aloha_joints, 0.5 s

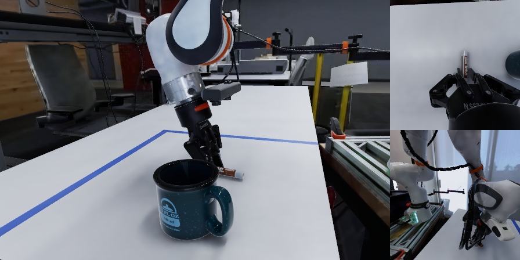R joints -29 26 12 -136 -6 141 10, 383 -101 15, -34 13 -93, 36 93 0, 34. Camera 367 440 273, 10 -95 -29, -99 -10 -4
[-0.514, 0.450, 0.216, -2.379, -0.110, 2.453, 0.173, 0.39]

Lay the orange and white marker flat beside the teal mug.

[-0.536, 0.293, 0.249, -2.384, -0.053, 2.304, 0.133, 0.74]
